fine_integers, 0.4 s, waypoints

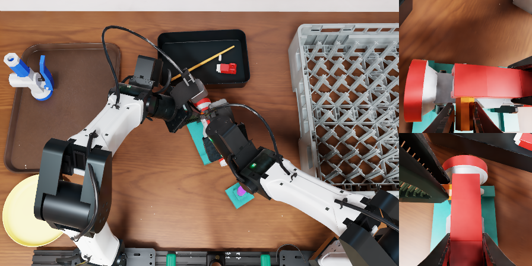R 323 5 105, 66 28 -70, 39 -92 0, 23. L 361 51 103, 11 -72 -69, -88 -39 26, 13. Camera 29 38 898, 34 1 -94, 1 -100 0
32278,500,10510,-27016,-5555,-11393,2280,36091,5131,10259,21029,-12149,6579,1335

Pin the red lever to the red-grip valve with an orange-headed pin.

32154,698,10473,-26926,-5617,-11272,5262,36258,4917,10191,21004,-12191,6572,2572
